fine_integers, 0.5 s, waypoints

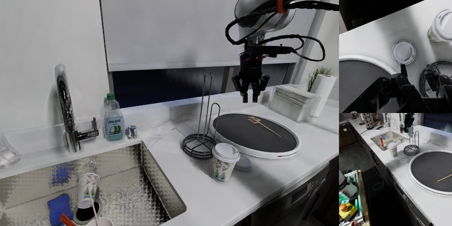R 559 50 267, -34 7 -94, 28 96 -3, 31. Camera 135 556 462, 84 -36 -41, -37 -93 4
55875,5042,26656,-3996,-27542,-300,3082

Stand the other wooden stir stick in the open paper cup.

59432,-9517,19496,-1860,-30488,-160,3038
